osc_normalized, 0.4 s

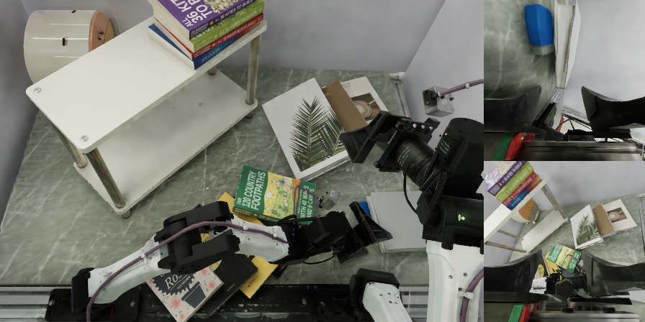R 235 -251 357, 89 34 -31, 20 -89 -41, 86. L 141 -349 53, 34 -88 -34, 9 -33 94, 86. Camera -180 6 957, 52 -4 -86, -1 -100 4

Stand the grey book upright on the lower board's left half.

[0.000, 0.000, 0.000, 0.000, 0.000, 0.000, -1.00, 0.001, -0.001, -0.001, 0.000, 0.003, 0.001, -1.00]
